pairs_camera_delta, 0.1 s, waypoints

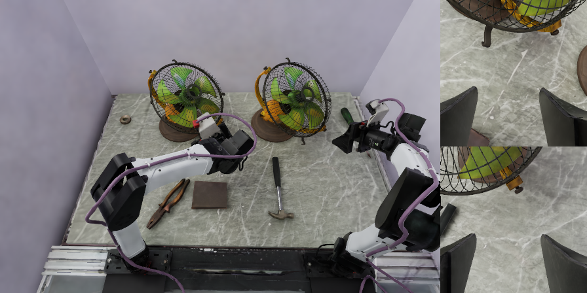R 420 -29 881, -46 -37 81, 89 -24 40, 73. L -18 -3 881, -29 -41 86, 83 -55 2, 69. Camera 872, -3 -57 -82

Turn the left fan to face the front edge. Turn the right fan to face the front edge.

R: position x=+2 y=-14 z=+6 rotation rx=+6.0 ry=-4.1 rz=-10.0 grip=-1 | L: position x=+17 y=-29 z=+16 rotation rx=+3.4 ry=-3.8 rz=-2.0 grip=-9
